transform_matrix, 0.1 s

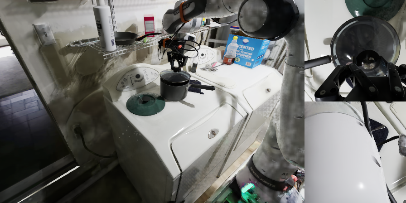R 613 -102 186, -1 3 -100, 99 10 -1, 55. Camera 2 512 570, 66 -47 -59, -59 -81 -1
matrix: -0.102 0.995 -0.013 0.613 0.994 0.102 0.027 -0.102 0.028 -0.010 -1.000 0.186; gripper: 0.055

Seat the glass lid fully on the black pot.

matrix: -0.110 0.994 -0.002 0.617 0.994 0.110 0.010 -0.106 0.010 -0.001 -1.000 0.183; gripper: 0.015
